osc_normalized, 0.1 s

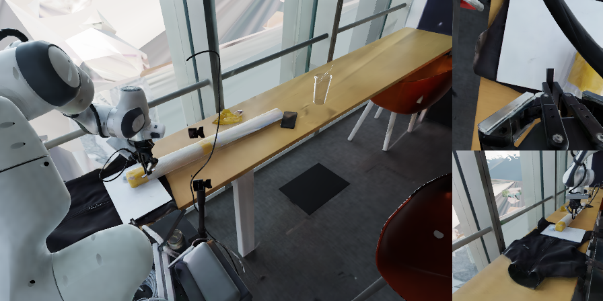R 520 -248 129, -2 13 -99, 97 25 1, 10. Camera -299 -121 863, 65 -39 -66, -57 -82 -7

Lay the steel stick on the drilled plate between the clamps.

[-0.034, 0.046, 0.007, 0.006, 0.005, 0.055, 1.00]
